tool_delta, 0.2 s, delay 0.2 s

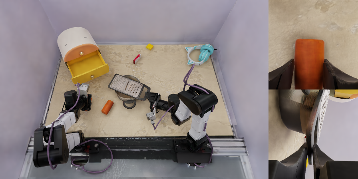R 78 895 445, -89 22 40, -20 -98 9, 9. L -289 949 419, 13 67 73, 98 0 -19, 43. Camera 974, 0 88 47, 100 0 0

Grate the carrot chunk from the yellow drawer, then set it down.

R500500500500500500491 L500500500500500500513
